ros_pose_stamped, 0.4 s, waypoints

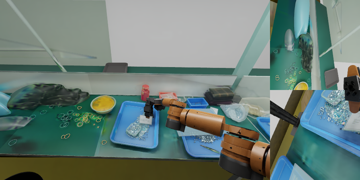R 725 -101 851, -54 26 -80, -72 35 60, 50, tips -97 -75 148, -101 -123 155, -80 -143 150, -38 -90 42, -19 -109 34. L 792 655 1558, 58 5 -81, 63 60 49, 49, tips -96 74 149, -102 124 152, -77 141 150, -38 91 41, -19 109 34. Base. Camera 93 2 1549, 81 0 -59, 0 -100 0
right_pose: {position: {x: 0.7247, y: -0.1014, z: 0.8507}, orientation: {x: 0.501, y: -0.805, z: -0.268, w: 0.167}}
right_gripper: {position: 0.0498}
right_thumb: {thumb_x: -0.0969, thumb_y: -0.0749, thumb_z: 0.1482}
right_index: {index_x: -0.1009, index_y: -0.1225, index_z: 0.1545}
right_middle: {middle_x: -0.0799, middle_y: -0.1432, middle_z: 0.1503}
right_ring: {ring_x: -0.0375, ring_y: -0.0904, ring_z: 0.0415}
right_little: {little_x: -0.0190, little_y: -0.1087, little_z: 0.0340}
left_pose: {position: {x: 0.7917, y: 0.6549, z: 1.5575}, orientation: {x: 0.416, y: 0.856, z: 0.159, w: 0.262}}
left_gripper: {position: 0.0486}
left_thumb: {thumb_x: -0.0957, thumb_y: 0.0741, thumb_z: 0.1490}
left_index: {index_x: -0.1017, index_y: 0.1236, index_z: 0.1525}
left_middle: {middle_x: -0.0773, middle_y: 0.1409, middle_z: 0.1503}
left_ring: {ring_x: -0.0377, ring_y: 0.0909, ring_z: 0.0411}
left_little: {little_x: -0.0187, little_y: 0.1091, little_z: 0.0343}
base: {forward: 0.0000, left: 0.0000, turn_left: 0.000}

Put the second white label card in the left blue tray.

right_pose: {position: {x: 0.7347, y: -0.1048, z: 0.8862}, orientation: {x: 0.496, y: -0.809, z: -0.267, w: 0.168}}
right_gripper: {position: 0.0698}
right_thumb: {thumb_x: -0.0964, thumb_y: -0.0703, thumb_z: 0.1522}
right_index: {index_x: -0.1154, index_y: -0.1400, index_z: 0.1551}
right_middle: {middle_x: -0.0938, middle_y: -0.1615, middle_z: 0.1515}
right_ring: {ring_x: -0.0376, ring_y: -0.0907, ring_z: 0.0418}
right_little: {little_x: -0.0193, little_y: -0.1091, little_z: 0.0337}
left_pose: {position: {x: 0.7918, y: 0.6549, z: 1.5575}, orientation: {x: 0.417, y: 0.856, z: 0.159, w: 0.262}}
left_gripper: {position: 0.0476}
left_thumb: {thumb_x: -0.0960, thumb_y: 0.0735, thumb_z: 0.1496}
left_index: {index_x: -0.1012, index_y: 0.1230, index_z: 0.1524}
left_middle: {middle_x: -0.0768, middle_y: 0.1402, middle_z: 0.1502}
left_ring: {ring_x: -0.0374, ring_y: 0.0908, ring_z: 0.0418}
left_little: {little_x: -0.0188, little_y: 0.1093, little_z: 0.0343}
